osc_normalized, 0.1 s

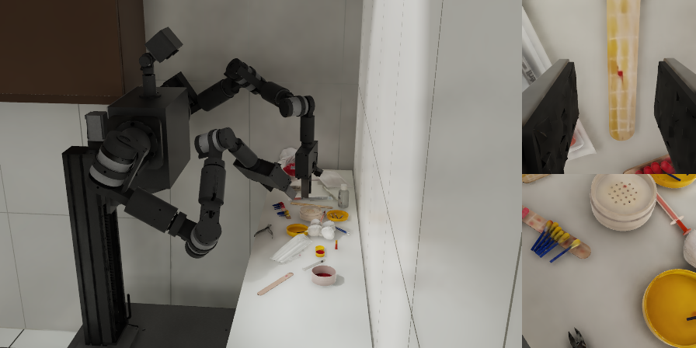R 411 -65 120, 46 54 -71, 77 -64 0, 86. L 483 115 48, 1 0 -100, -18 -98 0, 30. Camera 526 -1776 800, -10 93 -34, 99 10 0

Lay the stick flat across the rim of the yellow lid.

[0.000, 0.000, 0.000, 0.000, 0.000, 0.000, -0.99, -0.006, -0.005, -0.003, 0.000, 0.000, 0.000, 0.30]
